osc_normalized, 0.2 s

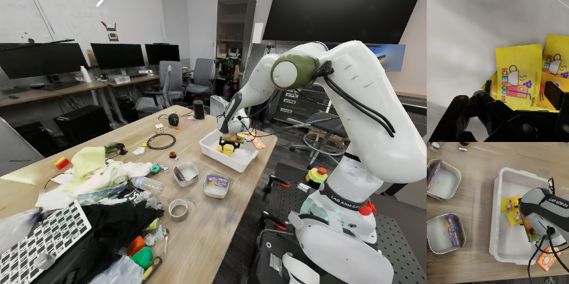R 545 -239 16, 8 2 -100, 94 34 8, 74. Camera 276 507 657, 37 -72 -59, -87 -48 3

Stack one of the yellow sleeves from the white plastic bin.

[0.000, 0.000, 0.000, 0.000, 0.000, 0.000, -0.75]
